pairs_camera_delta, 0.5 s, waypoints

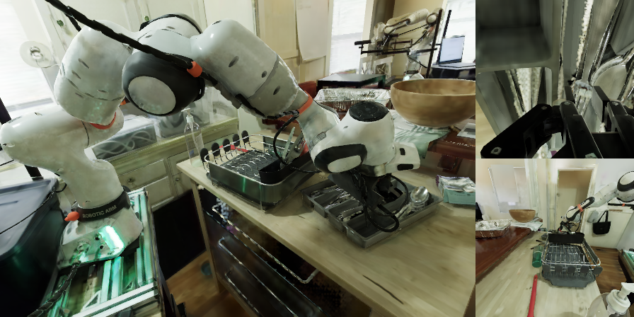R 418 115 694, 45 62 64, -44 -48 76, 23. Camera 496, -11 -89 -43

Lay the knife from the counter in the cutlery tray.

position x=-6 y=-4 z=-6 rotation rx=-0.3 ry=+1.4 rz=+0.6 grip=-1
